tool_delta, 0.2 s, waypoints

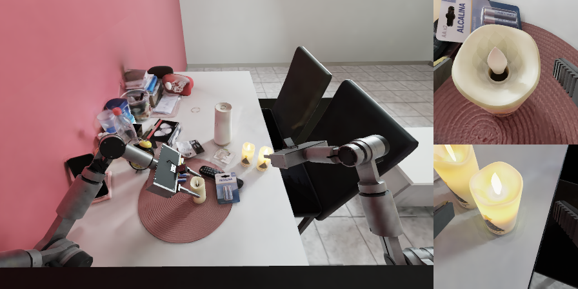R 222 541 489, -26 71 66, 93 0 36, 76. L -76 577 372, 70 71 2, 3 0 -100, 76. Base. Camera 674, -1 71 71, 100 1 0

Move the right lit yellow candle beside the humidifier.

R498497520500500500499 L501499499 B500500500
